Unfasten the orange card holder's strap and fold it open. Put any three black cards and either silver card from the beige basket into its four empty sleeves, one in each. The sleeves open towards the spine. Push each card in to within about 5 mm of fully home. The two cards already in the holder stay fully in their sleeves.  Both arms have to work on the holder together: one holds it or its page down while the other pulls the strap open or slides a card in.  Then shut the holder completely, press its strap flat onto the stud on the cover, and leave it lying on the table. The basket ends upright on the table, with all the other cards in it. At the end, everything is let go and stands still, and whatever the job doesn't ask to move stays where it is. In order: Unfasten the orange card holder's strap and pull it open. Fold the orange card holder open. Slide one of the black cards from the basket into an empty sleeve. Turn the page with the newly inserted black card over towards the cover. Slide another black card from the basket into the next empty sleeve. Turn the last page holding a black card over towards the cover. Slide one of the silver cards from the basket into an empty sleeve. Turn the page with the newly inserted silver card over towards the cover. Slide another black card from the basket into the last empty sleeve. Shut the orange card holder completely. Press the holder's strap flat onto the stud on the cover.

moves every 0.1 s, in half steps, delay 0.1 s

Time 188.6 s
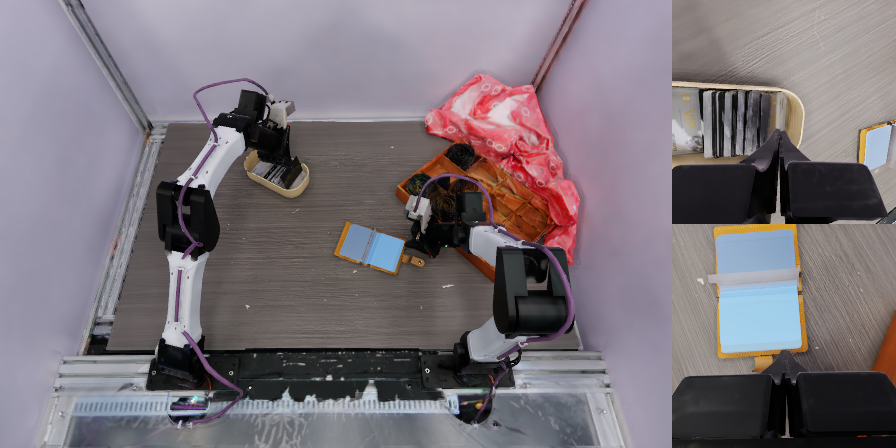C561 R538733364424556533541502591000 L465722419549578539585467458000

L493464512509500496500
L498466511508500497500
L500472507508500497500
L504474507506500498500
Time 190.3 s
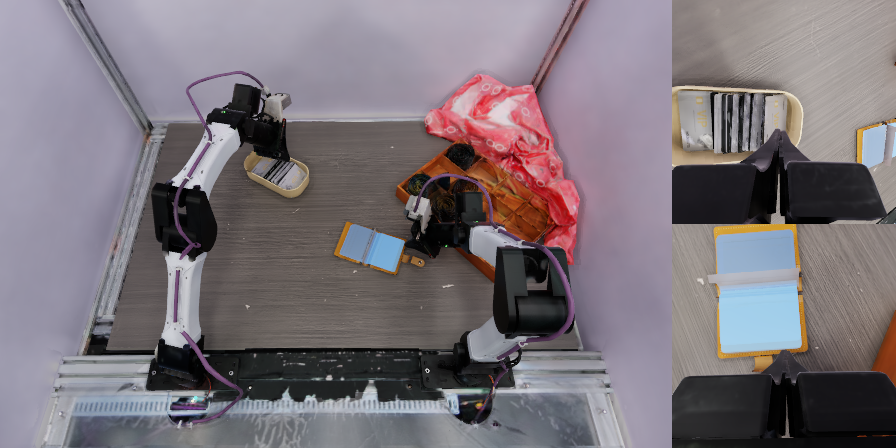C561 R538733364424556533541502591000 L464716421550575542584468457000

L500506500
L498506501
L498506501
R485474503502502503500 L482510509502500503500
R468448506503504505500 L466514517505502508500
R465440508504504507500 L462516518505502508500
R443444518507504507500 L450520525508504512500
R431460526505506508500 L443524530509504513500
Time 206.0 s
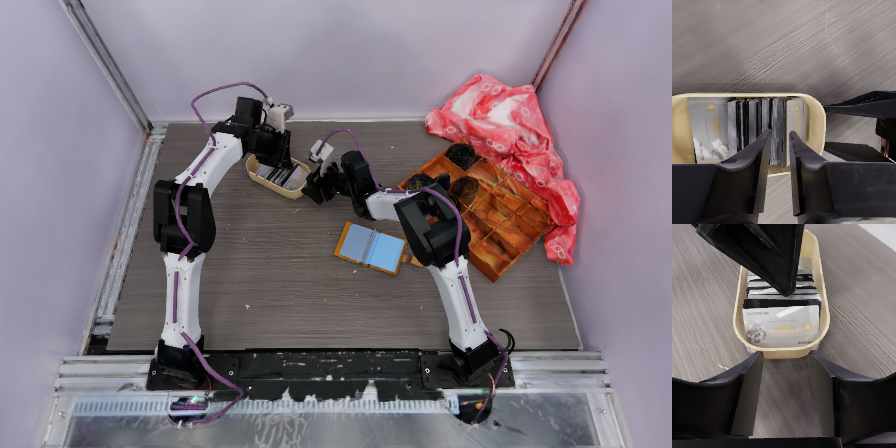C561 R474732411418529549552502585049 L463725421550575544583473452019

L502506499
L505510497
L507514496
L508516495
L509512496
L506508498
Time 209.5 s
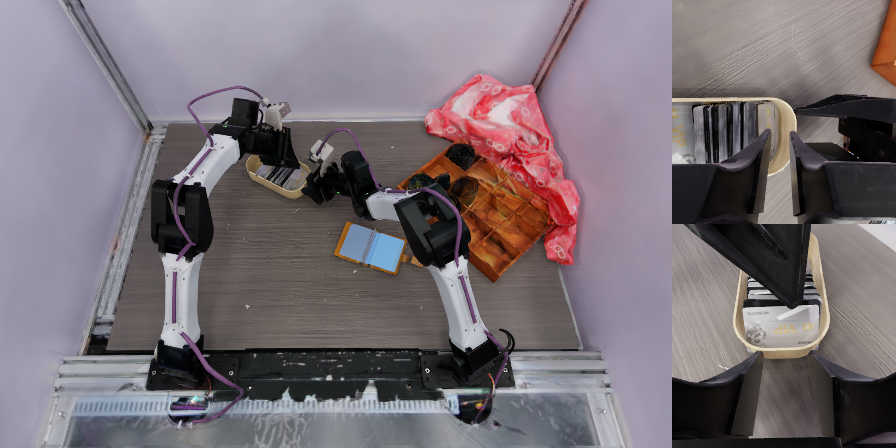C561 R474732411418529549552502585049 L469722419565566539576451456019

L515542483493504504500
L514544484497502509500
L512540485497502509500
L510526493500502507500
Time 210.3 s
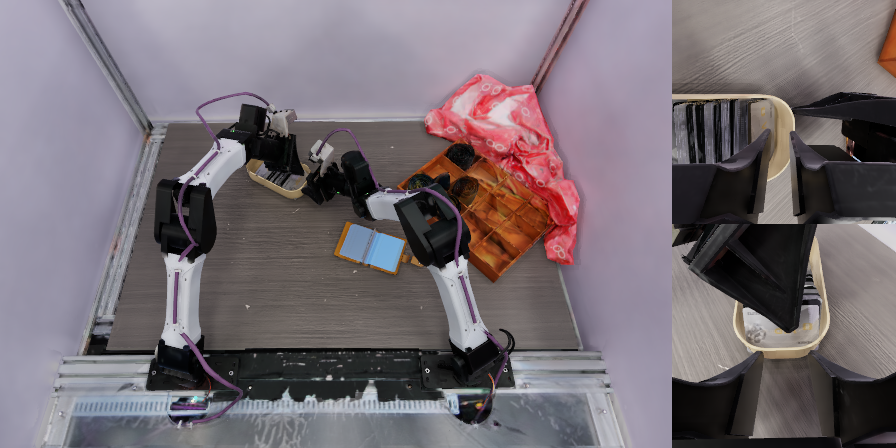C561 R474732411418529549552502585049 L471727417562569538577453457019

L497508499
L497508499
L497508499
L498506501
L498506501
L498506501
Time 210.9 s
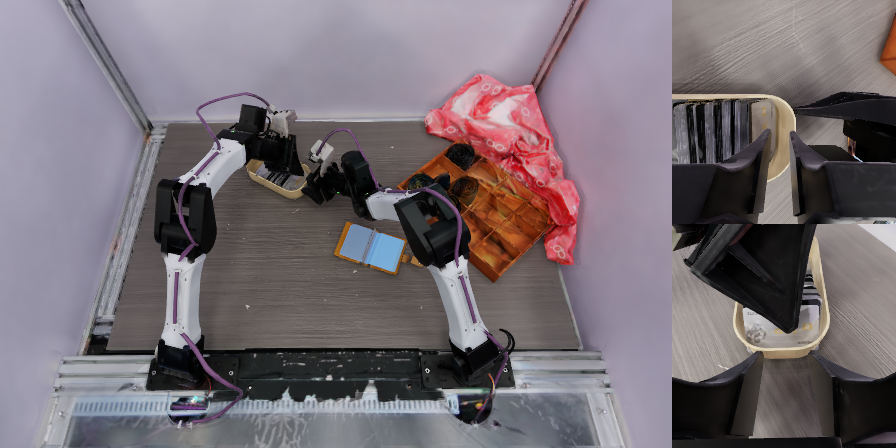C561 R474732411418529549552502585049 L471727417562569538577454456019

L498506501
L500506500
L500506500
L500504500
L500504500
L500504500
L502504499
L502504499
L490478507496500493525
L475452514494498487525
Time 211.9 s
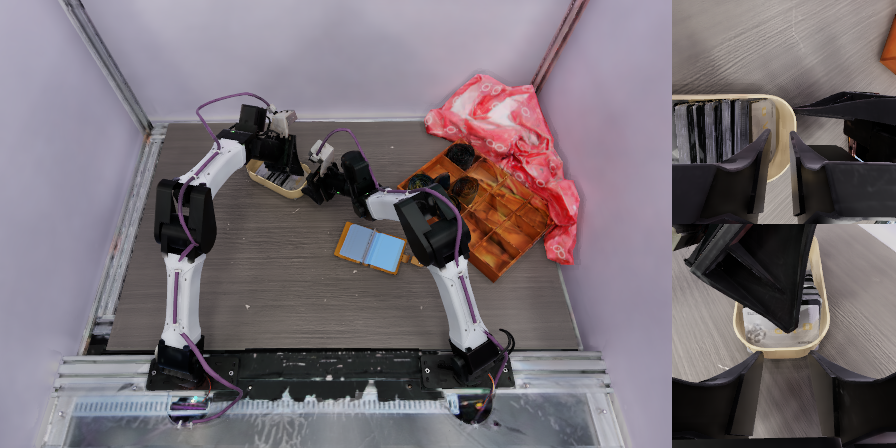C561 R474732411418529549552502585049 L471727417562569538577454456026

L455452527492498481518
L432466535489498476500
L443496518485500481500
R497500499 L447522510481502481500
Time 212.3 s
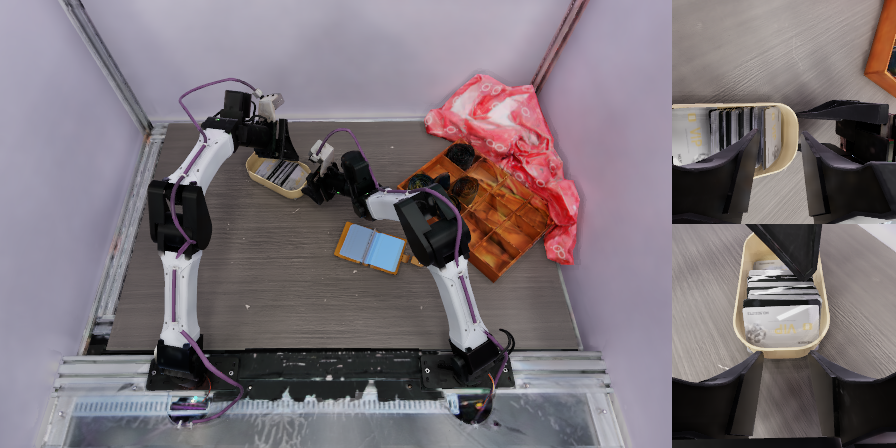C561 R474732411418529549552502585049 L462717426566562542575449458044

R497500502 L462528501481506481500
R497500502 L472516504485508481500
R495500503 L476512504488506482500
R495500503 L475514502489504483500
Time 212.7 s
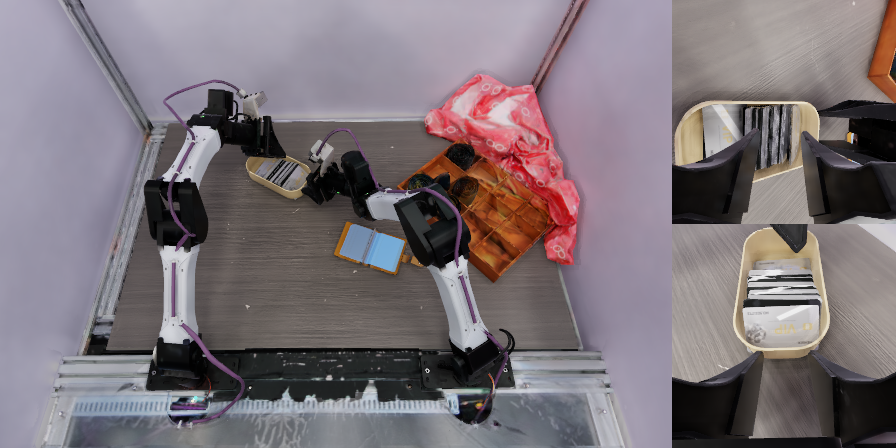C561 R474732411418529549552502585049 L456721428569560539572443460044

R493500504 L477516498490504485500
R493500504 L486516497491504487500
R493500504 L492514495492506488500
R493500504 L494512494492506488500
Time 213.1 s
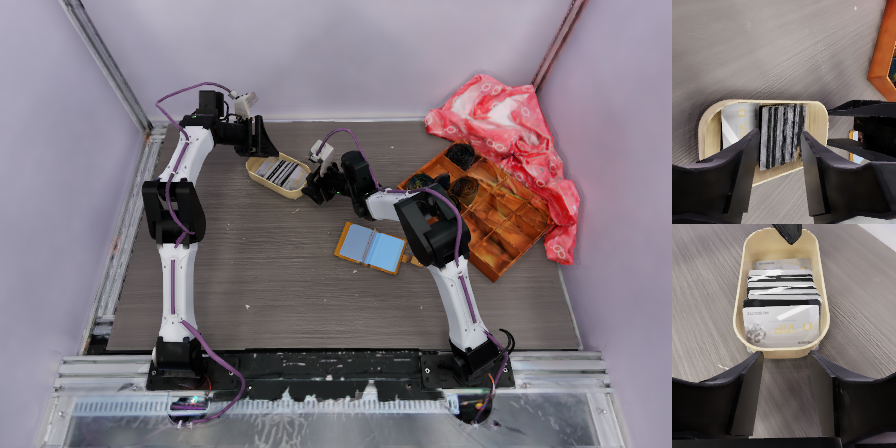C561 R474732411418529549552502585049 L452723430571558538570439462044

R493500504 L493508497492506488500
R492500505 L490510495492504488500
R490500507 L493508493492504491500
R490498507 L497508488493504493500
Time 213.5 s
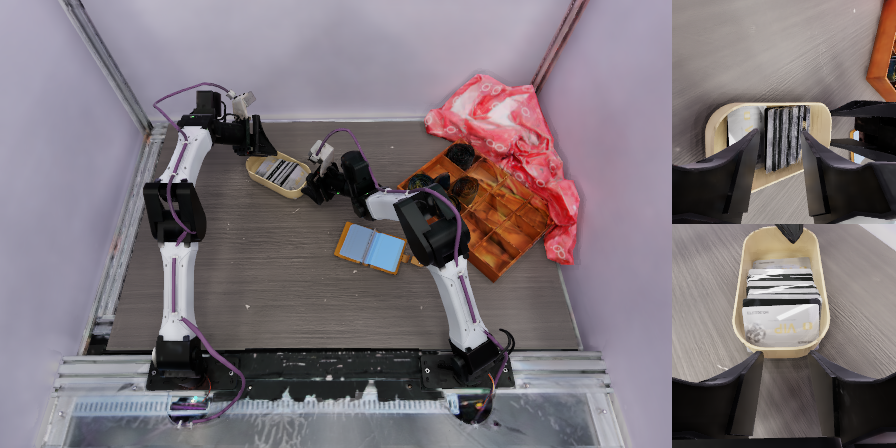C561 R474732412418529549552502585049 L450724432573557538568438462044

R492496503 L503504486493504493500
R496496500 L506504487493504493500
R496498500 L506504487493504493500
R496498500 L506504487493504493500
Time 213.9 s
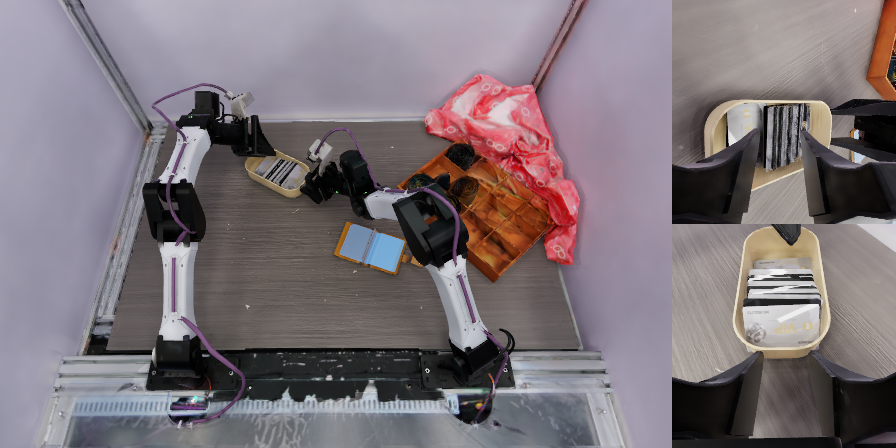C561 R473732412418529549552501585049 L450724431573557538568437462044

R496496500 L504504488494504494500
L502506492495502496500
L500506496
hold
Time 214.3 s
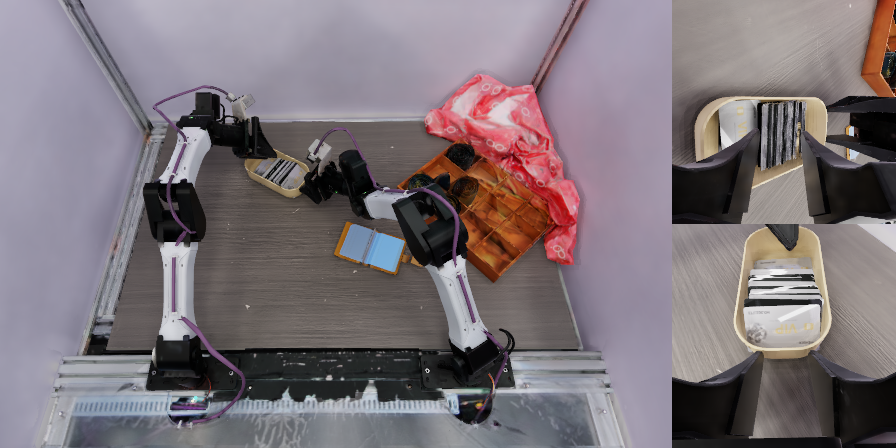C561 R472732412418529549552501586049 L451725430575556535566434463044

hold
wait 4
L502508499
L503514498
L505520497
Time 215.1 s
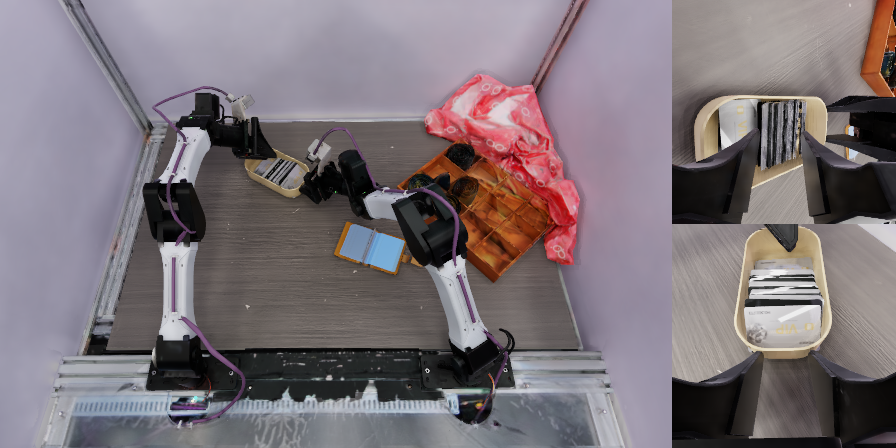C561 R472732412418529549552501586049 L450726429576556534565434464044

L506516501
L507502507507502500500
L508494509510502501500
L509500506508500502500
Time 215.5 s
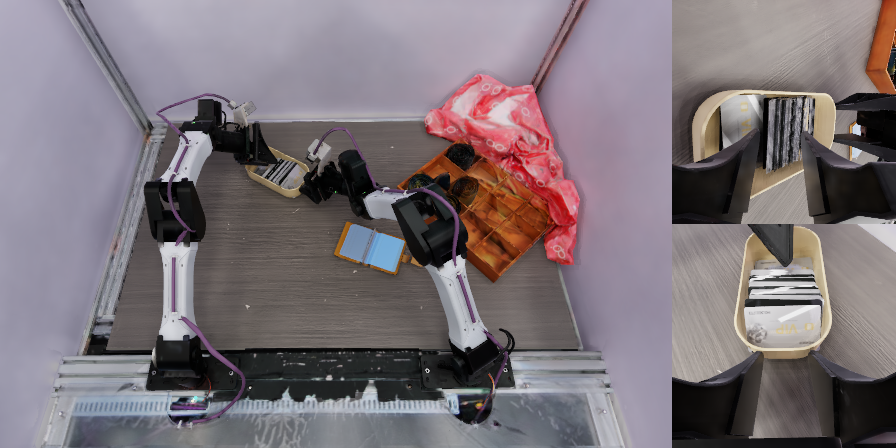C561 R472732412418529549552501586049 L451730428576556533565433465044

L510502505508500502500
L508504502505500504500
L503504501
L501504502502498506500
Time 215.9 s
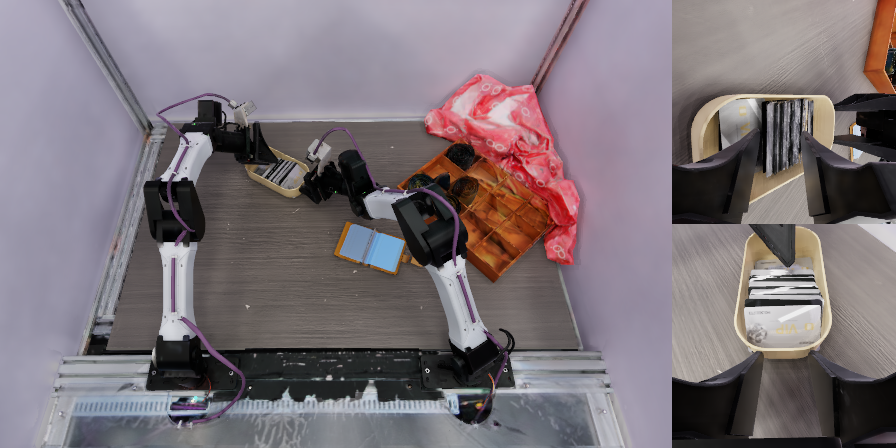C561 R472732412418529549552501586049 L451729429577554534564433462044

L501504502502498506500
L501504502502498506500
L501504502502498506500
L501504502502498506500
L501504502
L500504500
hold
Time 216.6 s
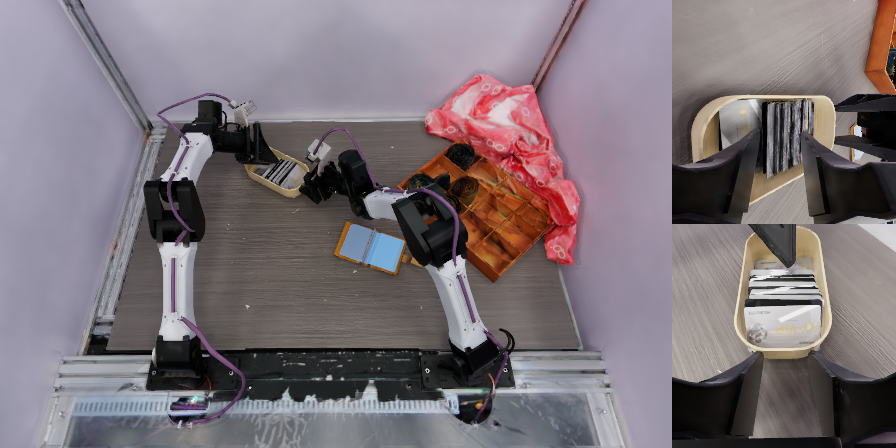C561 R472732412418529549552501586049 L451730429576555534564434462044

hold
hold
hold
hold
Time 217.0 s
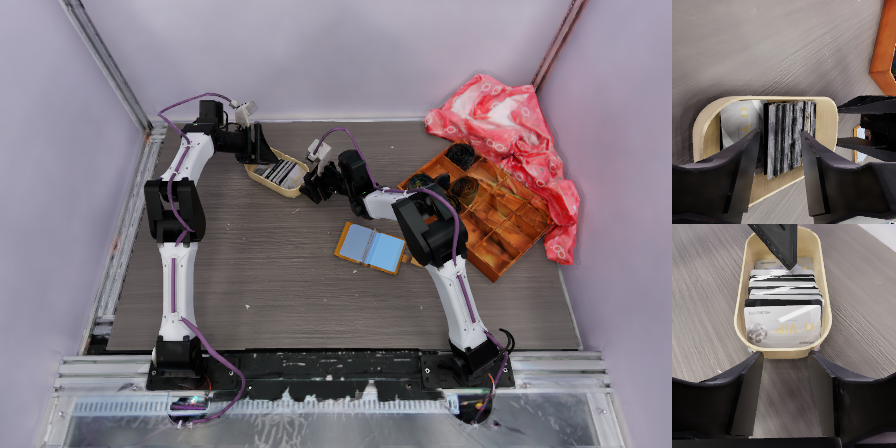C561 R472732412418529549552501586049 L451730429575556535566435462044

hold
L502502499
L506506498
L509506496
L513506494
L516506492
L518504491
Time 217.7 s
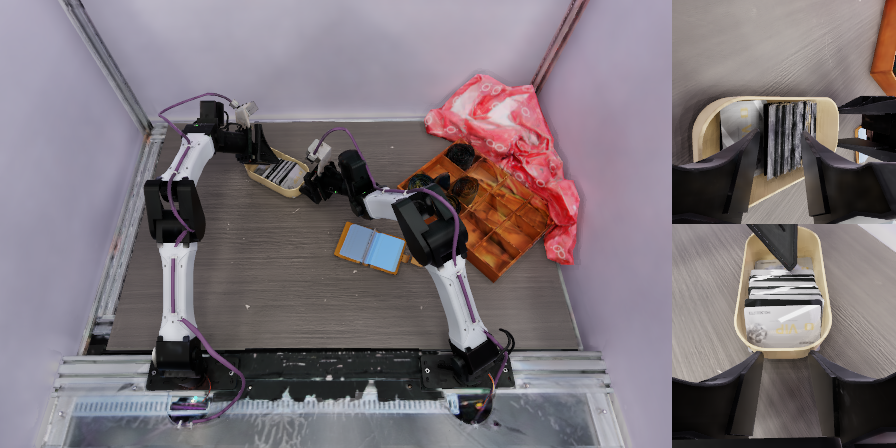C561 R472732412418529549552501586049 L452730429575556536566436461044

L517502489
L515498490495498496500
L513492491495498496500
L515486490495498496500
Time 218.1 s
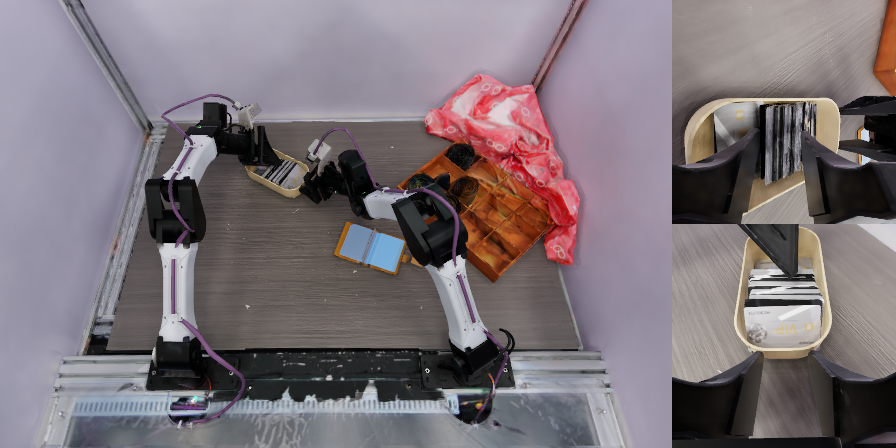C561 R472732412418529549552501586049 L453731428574556537567437460044

L517480489494500494500
L518476488494500494500
L522470486493500493500
L523464485493500493500
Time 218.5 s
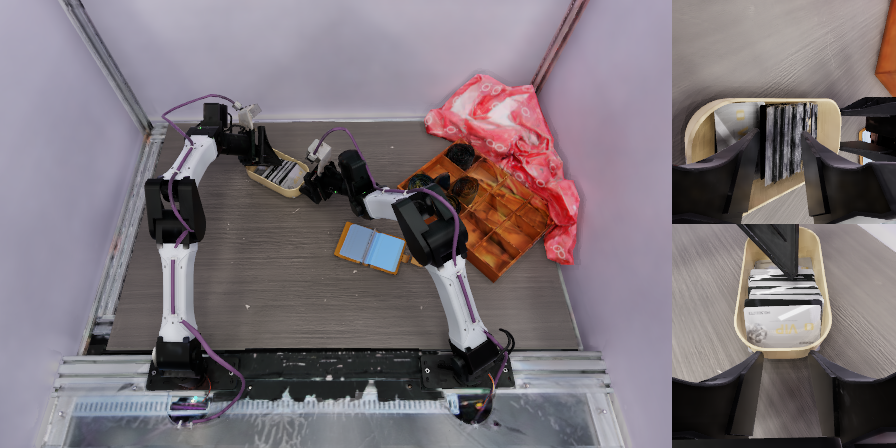C561 R472732412418529549552501586049 L453731429573557537568438461044

L522464483493502493500
L523462485495502492500
L522462486495504492500
L522462486495504492500
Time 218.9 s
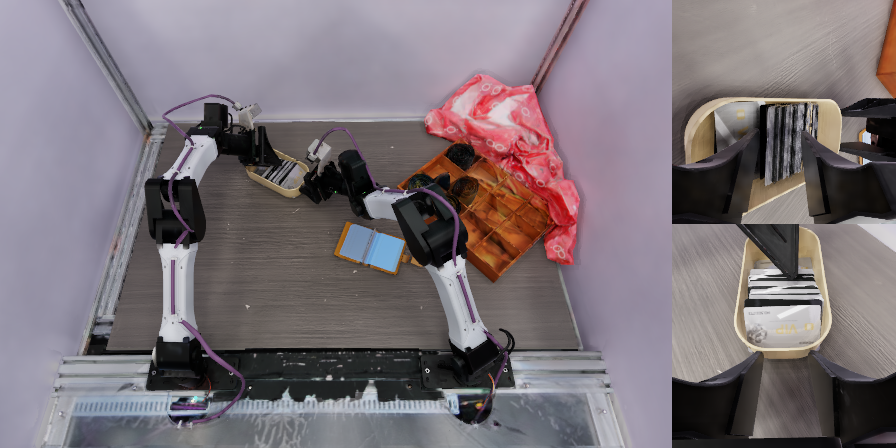C561 R472732412418529549552501586049 L453732428573558537569438462044

L522462486495504492500
L523462488496504491500
L521462489497504492500
L519464492500504493500
L517466496503504493500
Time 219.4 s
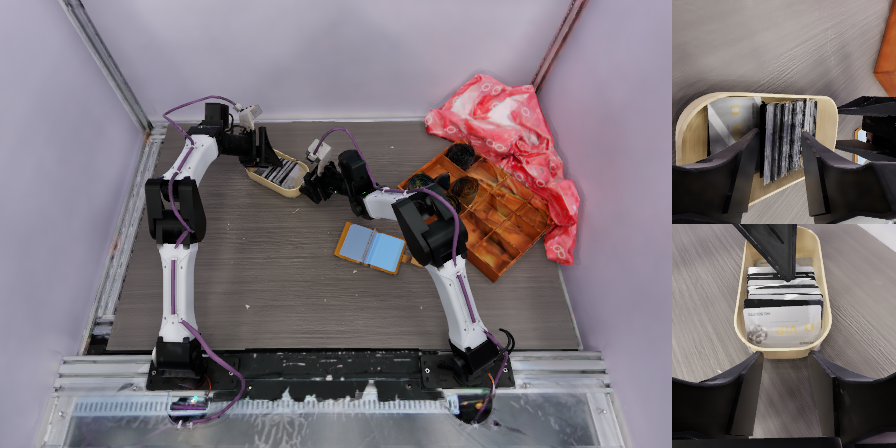C561 R472732412418529549552501586049 L454730427573559535569436465044

L513474501505504492500
L509484503506504494500
L500490507507502496500
L500492507507502496500
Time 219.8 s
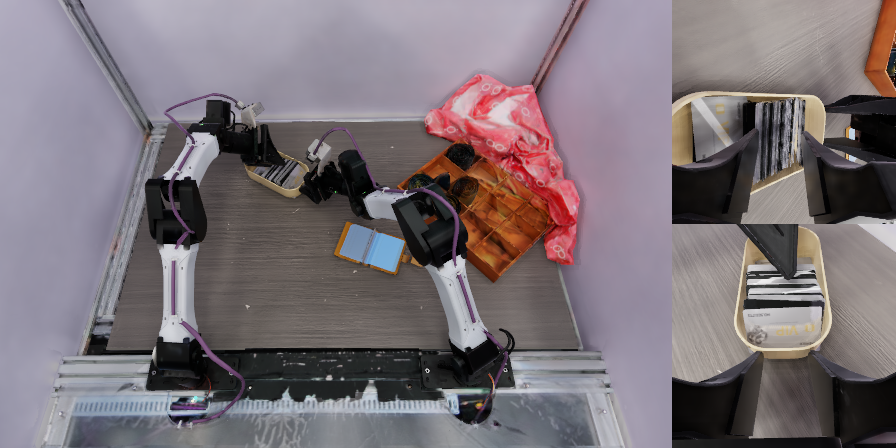C561 R472732412418529549552501586049 L456728426574558534567435465044

L500492507505502497500
L500494507
L497496507
L494500506
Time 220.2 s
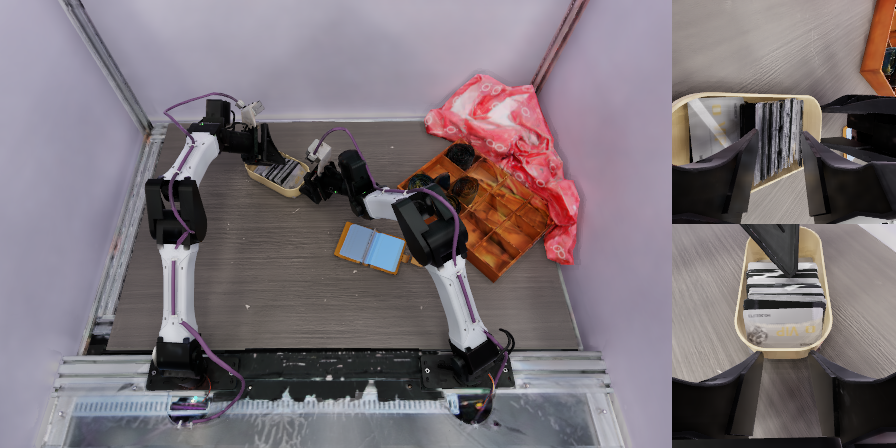C561 R472732412418529549552501585049 L457727426576556534565434463044

L494504506
L494504506
L494504506
L494504506
L494502506
L494504506
L494504506
L495506503
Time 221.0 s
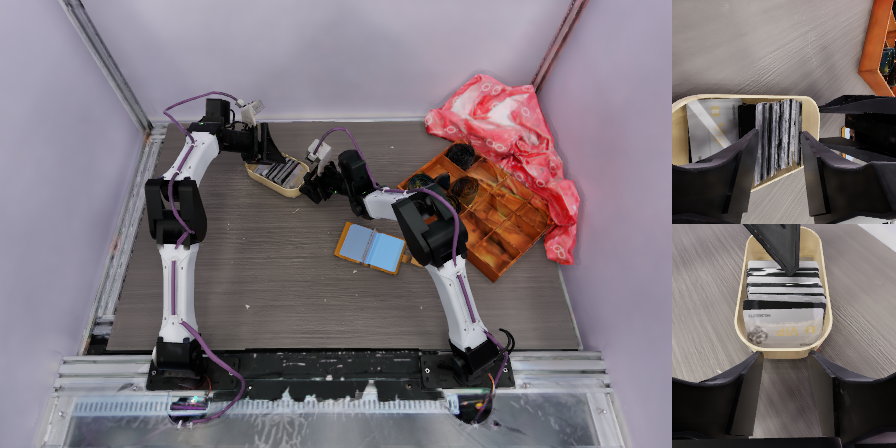C561 R472732412418529549552501585049 L457726426576555534565434463044

L495508503
L496508500
L496508500
L502502499
L507496496498502501500
L510492493
L510486493
L513488487
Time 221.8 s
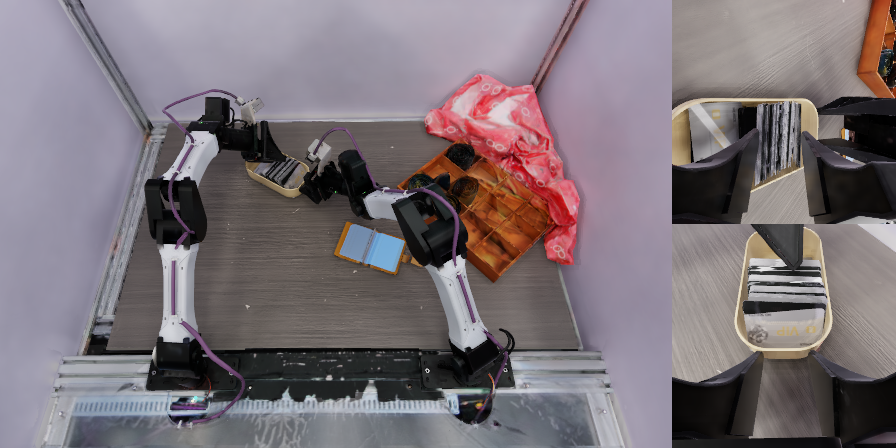C561 R472732412418529549552501585049 L457725427576555535565435461044

L516486485
L520482482
L523480480
L526476478
L530474476
L532476472
L532478472
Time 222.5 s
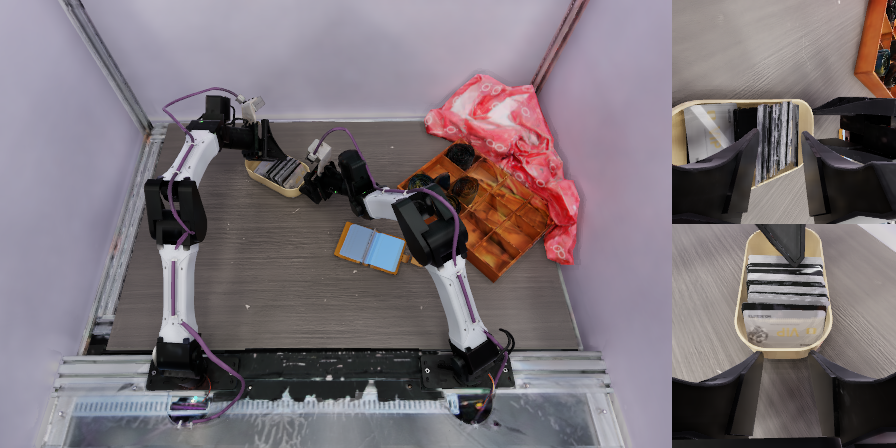C561 R472732412418529549552501585049 L458722426576554535565435460044

L530484473494500502500
L529488474494500502500
L524494478492500503500
L520498480492498503500
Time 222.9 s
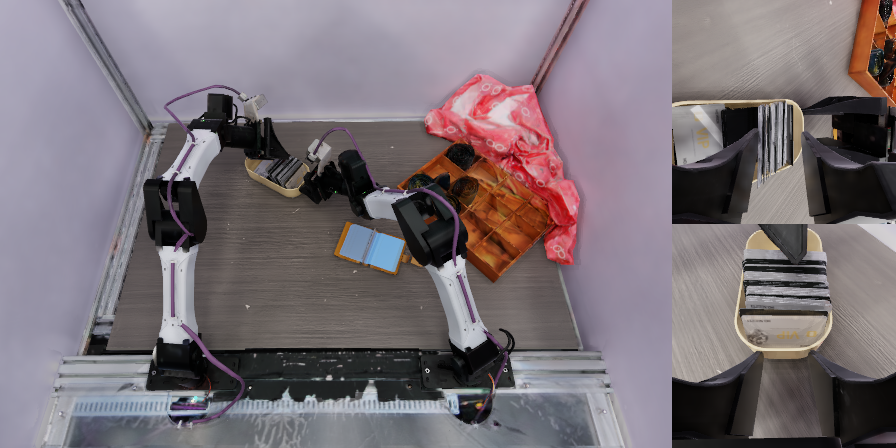C561 R472732412418529549552501585049 L460720425577554535564435459044

L517500482492498503500
L515500483492498503500
L514498481492498503500
L514498481492498503500
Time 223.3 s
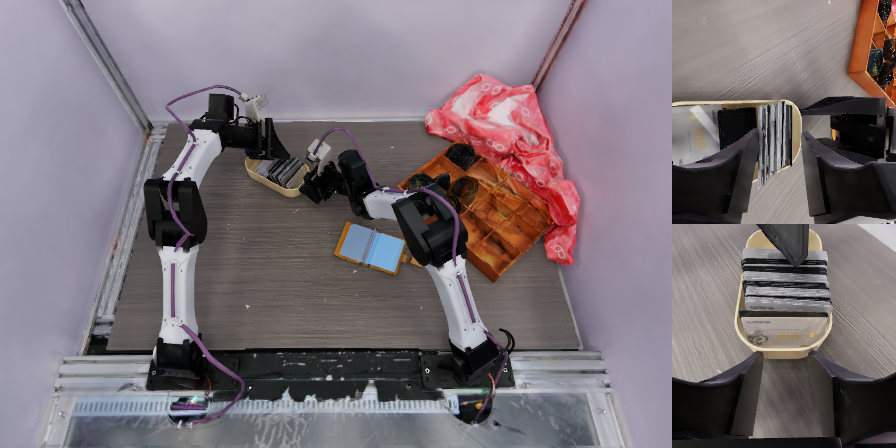C561 R472732412418529549552501585049 L461720425576554535565435460044

L514498484494500502500
L510500489
L501504494
L495508496
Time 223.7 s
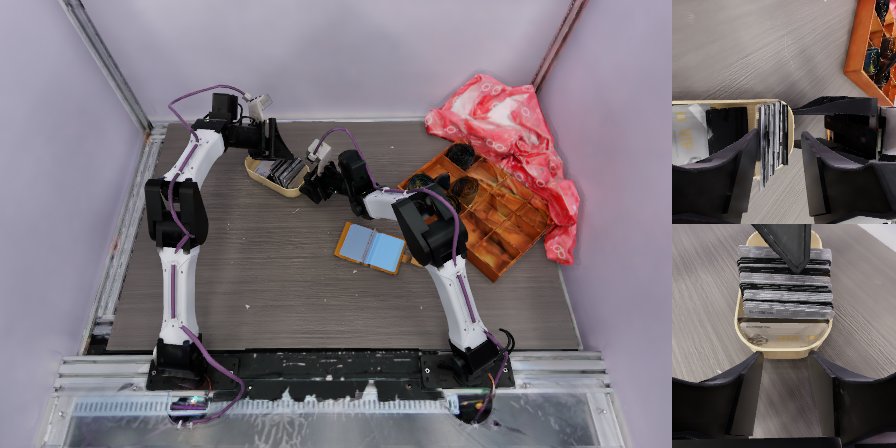C561 R472732412418529549552501585049 L463719423576555534565435460044

L493508497
L493508497
L493508497
L494506499
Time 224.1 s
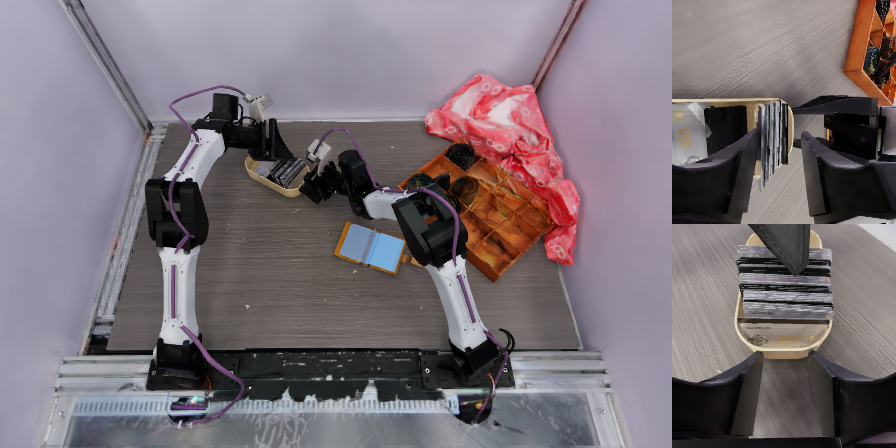C561 R472732412418529549552501585049 L463719423576555534565435461044

L494506499
L496504500
L496504500
L497502502
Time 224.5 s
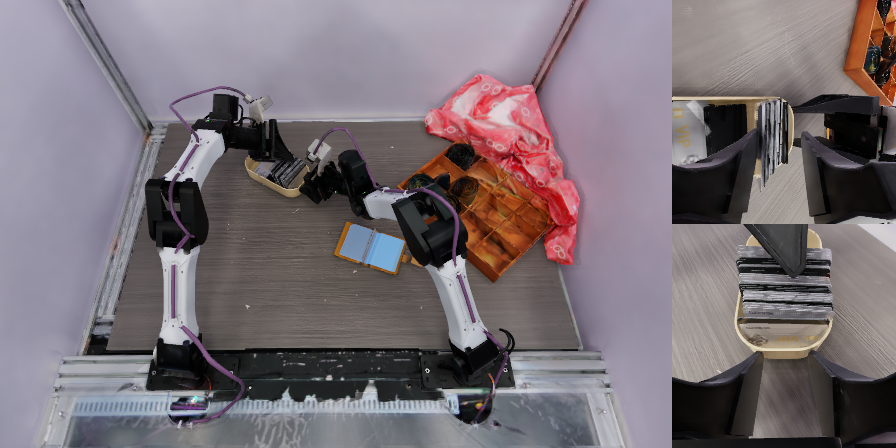C561 R472732412418529549552501585049 L463719422576556533565435461044

L497502502
hold
L501500497
L504498495
L507496493
L508488495
L509480499
L512474500
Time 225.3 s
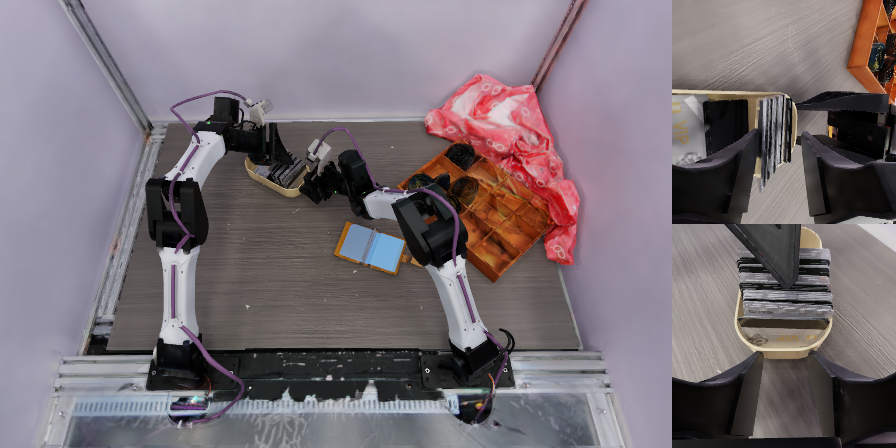C561 R472732412418529549552501585049 L463722421576557532565434463044

L511474502506498498500
L511474502506498498500
L512474504506500498500
L512476507507500500500
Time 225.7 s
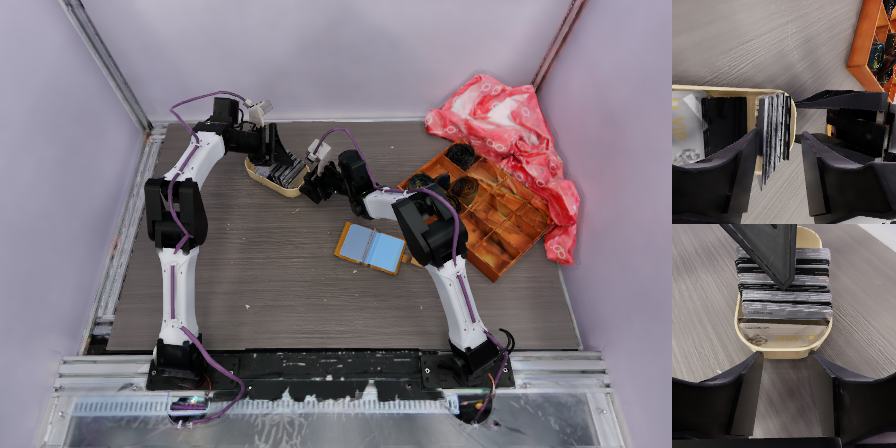C561 R472732412418529549552501585049 L463721420575557532566434464044

L512476507509500499500
L512476507509500499500
L509478506509500499500
L507484507507500500500
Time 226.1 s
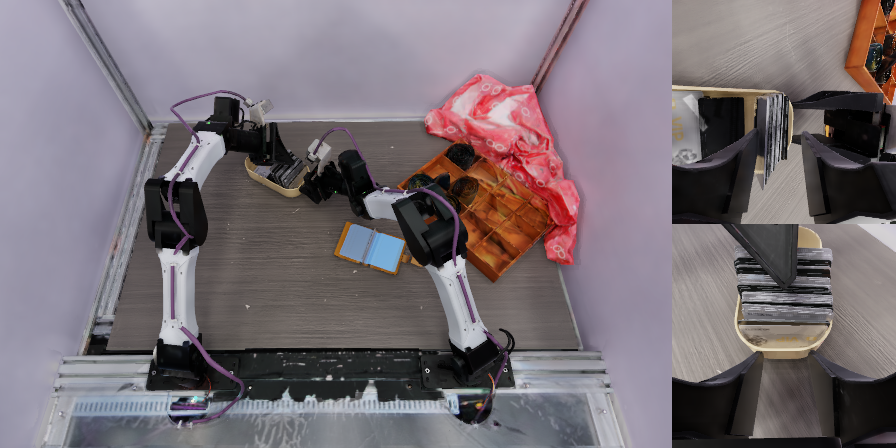C561 R472732412418529549552501585049 L464719420576557533566434463044

L502494506
L499504503
L498506501
L498506501
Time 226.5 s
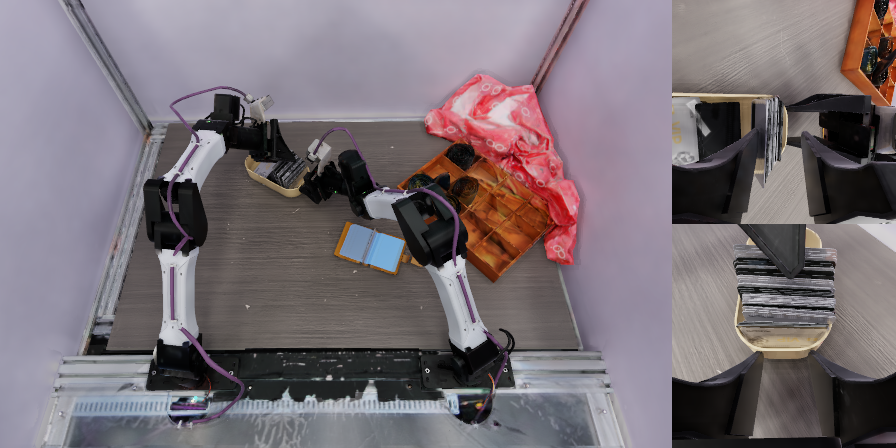C561 R472732412418529549552501585049 L465718421576556535565435462044

L498508501
L497508499
L497506499
L497506499
L497508499
L500506500
L498508501
L497508502
L492510505
L488512508
L483516511
L480518513
L482520512
